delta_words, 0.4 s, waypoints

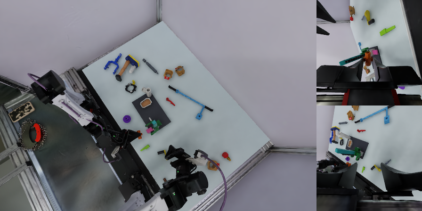R 92 762 -22, 13 58 80, 76 46 -46, 79. L -120 852 56, 85 48 -22, -49 87 1, 31. Camera 955, 0 97 26, 100 0 0

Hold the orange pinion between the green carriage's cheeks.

R right 0 open 1 L right 28 down 27 away 8 tipnear 5 ccw 8 tipright 8 close 13
